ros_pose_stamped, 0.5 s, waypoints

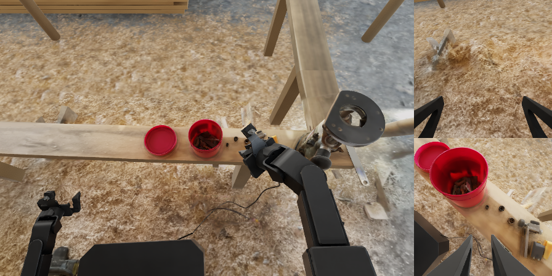R 545 -463 128, 52 40 -75, 62 -79 1, 23. L 508 277 -201, 82 10 -56, 2 -99 -14, 99. Base. Camera 321 -354 732, 41 0 -91, -5 -100 -3
right_pose: {position: {x: 0.5452, y: -0.4634, z: 0.1279}, orientation: {x: -0.884, y: -0.307, z: -0.334, w: 0.112}}
right_gripper: {position: 0.0233}
left_pose: {position: {x: 0.5077, y: 0.2765, z: -0.2010}, orientation: {x: -0.883, y: 0.026, z: -0.464, w: 0.068}}
left_gripper: {position: 0.0992}
base: {forward: 0.0000, left: 0.0000, turn_left: 0.000}

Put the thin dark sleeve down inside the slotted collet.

right_pose: {position: {x: 0.5580, y: -0.4667, z: 0.1273}, orientation: {x: -0.885, y: -0.308, z: -0.332, w: 0.111}}
right_gripper: {position: 0.0231}
left_pose: {position: {x: 0.5078, y: 0.2764, z: -0.2011}, orientation: {x: -0.883, y: 0.026, z: -0.464, w: 0.068}}
